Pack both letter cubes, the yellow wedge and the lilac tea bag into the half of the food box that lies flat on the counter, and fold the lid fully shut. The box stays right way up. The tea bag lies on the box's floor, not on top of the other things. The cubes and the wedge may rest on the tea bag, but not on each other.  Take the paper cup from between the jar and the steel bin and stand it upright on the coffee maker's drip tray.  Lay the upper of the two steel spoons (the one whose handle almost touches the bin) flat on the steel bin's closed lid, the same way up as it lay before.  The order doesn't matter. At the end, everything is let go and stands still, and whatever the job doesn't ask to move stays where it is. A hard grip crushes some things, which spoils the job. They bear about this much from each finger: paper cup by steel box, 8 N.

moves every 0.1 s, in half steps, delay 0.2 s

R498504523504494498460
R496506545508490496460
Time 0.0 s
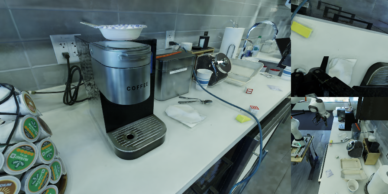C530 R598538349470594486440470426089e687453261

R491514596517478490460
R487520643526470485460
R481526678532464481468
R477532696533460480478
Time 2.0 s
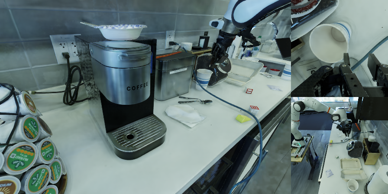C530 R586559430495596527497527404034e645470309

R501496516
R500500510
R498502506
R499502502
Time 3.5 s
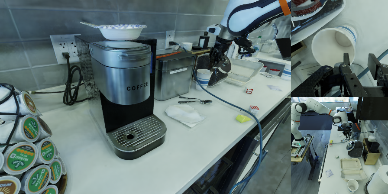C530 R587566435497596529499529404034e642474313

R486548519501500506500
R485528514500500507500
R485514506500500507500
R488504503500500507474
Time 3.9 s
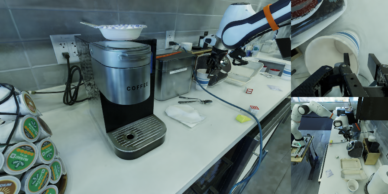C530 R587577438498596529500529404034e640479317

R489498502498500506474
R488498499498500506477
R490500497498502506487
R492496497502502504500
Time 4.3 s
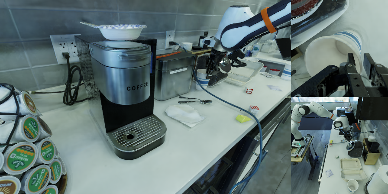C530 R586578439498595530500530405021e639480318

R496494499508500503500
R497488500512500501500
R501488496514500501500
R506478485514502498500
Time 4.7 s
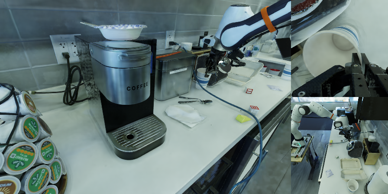C530 R585577440495595531499531405008e639480318

R514466475512502497500
R519454464510504497500
R524446458505504496500
R526458459502506497500
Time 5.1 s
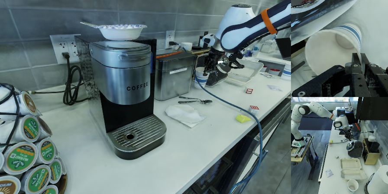C530 R583575441493593536500536407008e639479317

R525472464502506497500
R524488468501506496500
R523496472501506496500
R521498476500506497500
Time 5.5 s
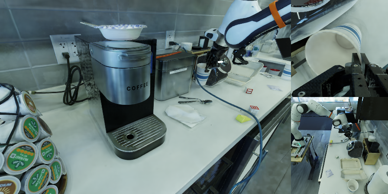C530 R584569439493592539500539408008e641475314

R518496479500506497500
R516494479
R510494483
R506498489
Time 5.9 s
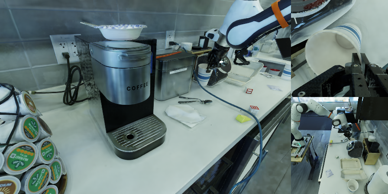C530 R585569438495592539499539408008e641474312

R504500495
hold
R499504504
R498502506
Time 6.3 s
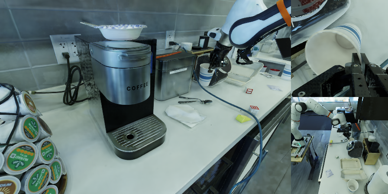C530 R587568435495592538498538408008e642472311

R495502506
R495502506
R496502505
R496502505
R496502505
R496502505
R502492491
R505482476
R516462449
R525444421
R528432390500496500500
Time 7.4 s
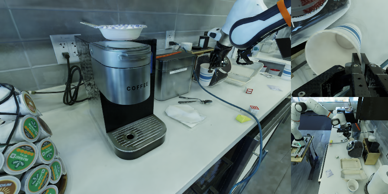C530 R587568435496592539499539408008e643471310

R529426369499492502500
R508438346498484503500
R490450334496476502500
R463468327496466502500
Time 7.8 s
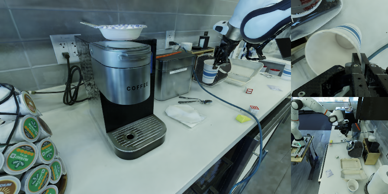C530 R587559425495592540502540408008e648465302

R441482325496458502500
R425492331499452502500
R416496339500450500500
R408498353500450500500
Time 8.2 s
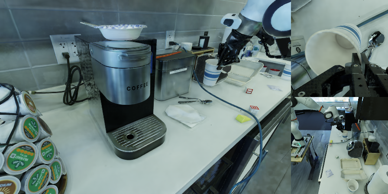C530 R580554403489592538515539409008e656458290

R402498364500452500500
R394500375500454500500
R389502381500456500500
R384504385497458500500
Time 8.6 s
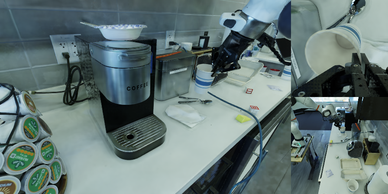C530 R563555382480592534536539415008e658456284

R378506390497458500500
R371508395497458500500
R365510403497458500500
R360510407497460500500
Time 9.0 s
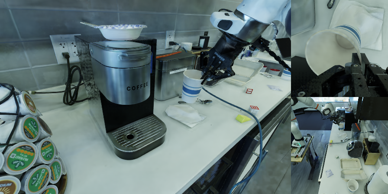C530 R548555365475592530551539423008e656456282

R357510407497460500500
R364514418497464500500
R373520426498468499500
R391528445497476498500
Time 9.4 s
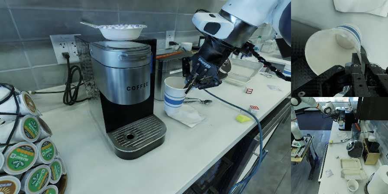C530 R527556347468592524566540436008e647458283

R403534459497482498500
R431538478493488492500
R454538488491492488500
R475534496488494486500
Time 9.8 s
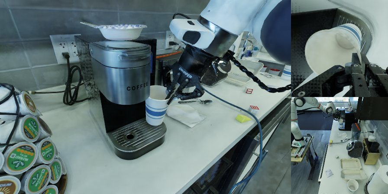C530 R512560338466592520573540444008e638462284

R487526498488496486500
R492514497488496489500
R494506495492496491500
R496500495492496494526
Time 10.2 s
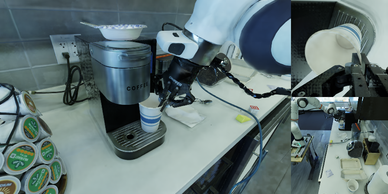C530 R509566337470594517575535444008e633466286

R496498495494496495526
R498498493494496495523
R499500494494496495514
R498500496495496496505
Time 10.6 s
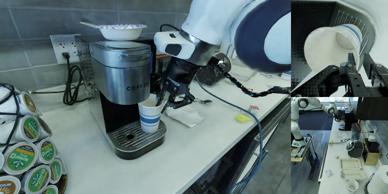C530 R508566337471594517576533444025e632466287

hold
hold
hold
hold
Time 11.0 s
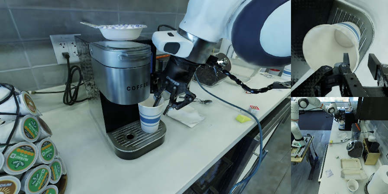C530 R508566337472595514577531445034e631467287

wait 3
R508474496
R516452492
R532418491499504502500
R546390489499508502500
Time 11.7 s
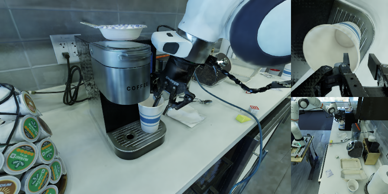C530 R508566337472595514577531445034e632467287

R570410520496536505488
R588442549493562510488
R602488574492582511490
R609520588490592513500
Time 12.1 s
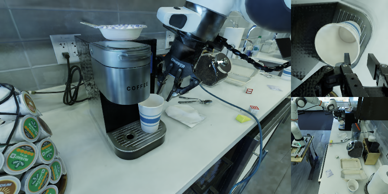C530 R511553338472595515572531438027e637463285

R606534592492596514500
R600534593494598515500
R597530591494598518500
R594524591496598519500
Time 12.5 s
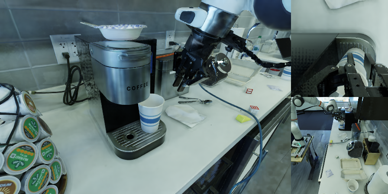C530 R524555352476595520538528412022e642461285

R595526594496596519500
R596528598497594518500
R598540609498586516500
R598552619499578514500
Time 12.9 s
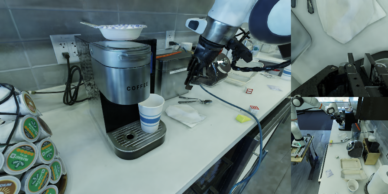C530 R537560367482595526490524404022e643461287

R591572629500560510500
R583586635502544507500
R565592629504522505500
R550592623505506504500
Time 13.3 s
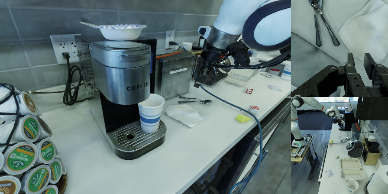C530 R553567384488595529455521413022e643462292

R528572599506496502500
R515552576507492500500
R498526546506494502500
R488508523505496504500
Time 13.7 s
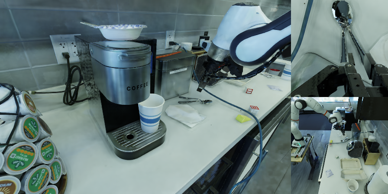C530 R563580401490595529451521416022e639468300

R486498509505498504500
R488494506505498504500
R494496505
R495498506
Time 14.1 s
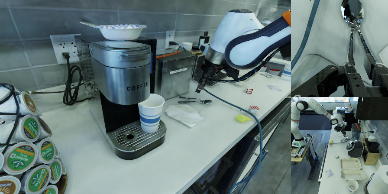C530 R563583404490595530452522415022e637470303

R496498505
hold
hold
hold
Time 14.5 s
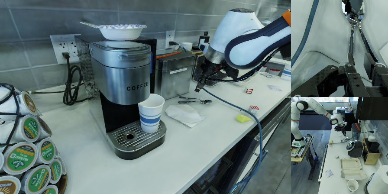C530 R562582405489594531452522415022e637470303

R504502498
R504502498
R504500498
R504500498
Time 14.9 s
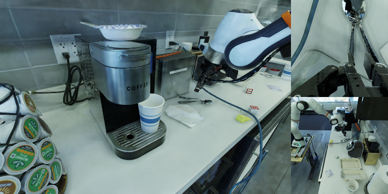C530 R562582405488594531452522415022e637471303

R504500498
R504500498
R504498498
R503498500
R503496500
R501496498
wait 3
R498518506
R498538513500498500500
R495562524
R490584533
R488584536
R483576535
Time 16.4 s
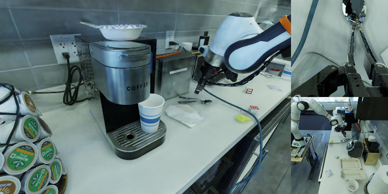C530 R562586405489594532453523415022e635472304

R479558534
R477546530
R476530525
R481526518495500504500
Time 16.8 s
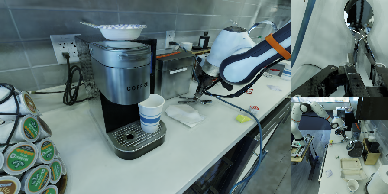C530 R563595408490594533454525415022e632477307

R482524514495500504479
R483520512496500505478
R483516512496500505481
R483514512496502505491
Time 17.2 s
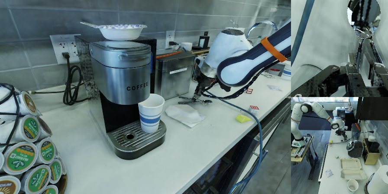C530 R562597409490594533454525414014e631478309

R486514512496502505493
R491514508496502502493
R495514504497500500493
R497514500
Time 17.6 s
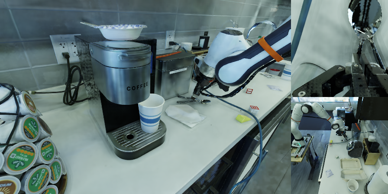C530 R561597411487594532454523414007e631479310

R500514497
R501514496
R504514495
R504514495
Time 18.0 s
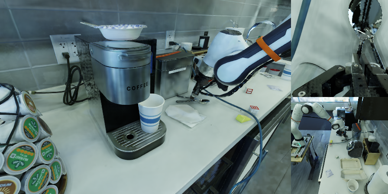C530 R560597412486594532454522414007e631480311

R505512494
R505512494
R505512494
R505512494
R509492492
R512472487
R514436481500490497493
R516400475502482497493
R510360470507456498493
R506332462511436498493
R507322455514420498493
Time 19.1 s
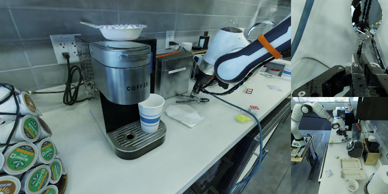C530 R559595412486594532457523413007e631479310

R509326449515414496493
R505336446516410495493
R500342447518408493493
R482346461519410494493
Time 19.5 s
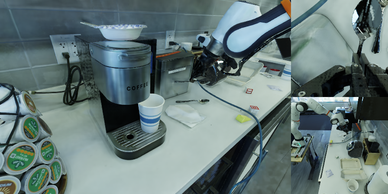C530 R555570411471591531494531405007e642470307

R466344479520412497493
R443362509517426500494
R428380536514440501494
R426424555510460500494
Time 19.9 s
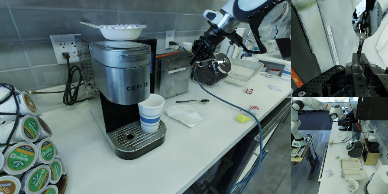C530 R550549409459588525535540415007e649465304

R427462567506476499494
R434494571503486500494
R441510571501492498494
R455514556501496496494
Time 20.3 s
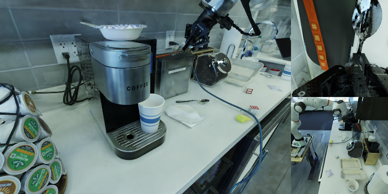C530 R540537415453586520550545426007e646470310

R465514539502498494494
R476508519502498494494
R485504506503498492494
R491502498503498492494
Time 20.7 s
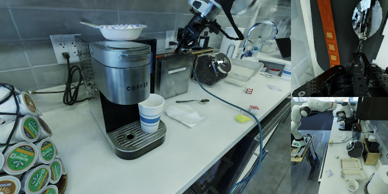C530 R534541424451585519551545427007e641480318

R495500496503498492494
R498496493503498492494
R500492493503498492494
R502492491503498492514
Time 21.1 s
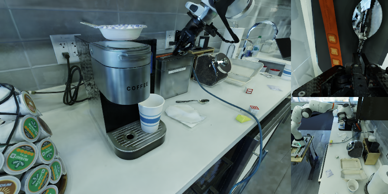C530 R532543426451585519551546427007e639483320

R503492490503498492514
R503492490503498492513
R503490490503498492500
R503490490503500492500
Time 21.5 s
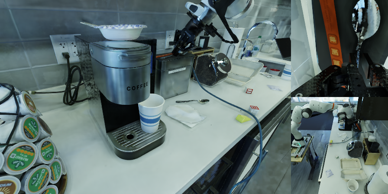C530 R532544426451585519551546427018e639483321

R504490491502500494500
R508492493
R508494496
R510496497
